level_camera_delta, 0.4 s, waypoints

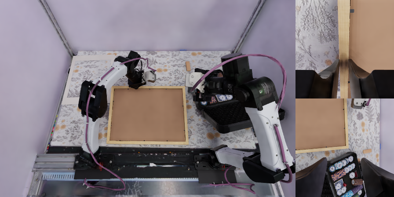R 169 579 390, -67 61 42, 6 -52 85, 60. L -82 870 593, 38 92 10, -2 12 -99, 16. Camera 954, -2 86 50, 100 2 0

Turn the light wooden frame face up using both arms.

R500500500500500500499 L508468517515504496484
